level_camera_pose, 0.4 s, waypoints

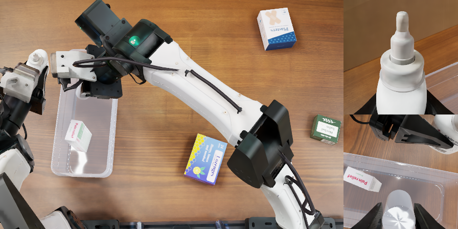R -174 703 292, -61 79 -4, -13 -5 99, 29. L -289 725 346, 26 17 95, 92 26 -30, 35. Camera 904, 1 95 31, 100 -1 0
R457676323439579496487495599029 L428681337526517595592526470035

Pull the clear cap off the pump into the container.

R448687324445583495497504600023 L422690339539516591589517458029
